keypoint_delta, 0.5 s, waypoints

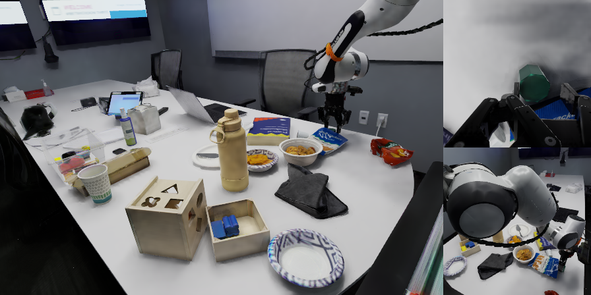R 433 442 1008, 0 100 -4, 56 -3 -83, 56. Camera 484, -4 43 90, 99 10 0

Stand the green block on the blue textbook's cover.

R501512506531498464471503552
